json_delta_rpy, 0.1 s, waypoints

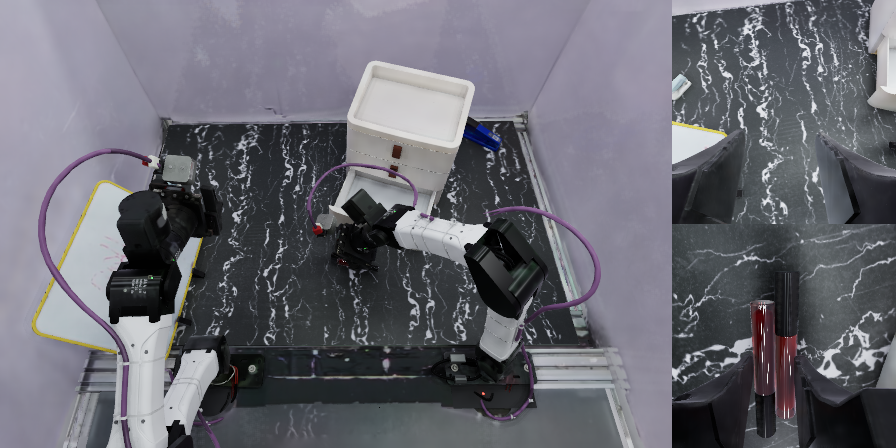R 258 -6 37, 10 47 -88, 97 -23 -1, 30. L 251 286 323, 94 -14 -31, -14 -99 0, 54. Camera -178 32 975, 50 0 -87, -1 -100 -1

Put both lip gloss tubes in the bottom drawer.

{"right": {"position": {"x": 29.8, "y": -20.2, "z": 80.0}, "rotation": {"roll": 1.6, "pitch": -1.2, "yaw": -0.2}, "grip": 0.00}, "left": {"position": {"x": 0.2, "y": 0.1, "z": -0.1}, "rotation": {"roll": 0.0, "pitch": -0.2, "yaw": 0.5}}}
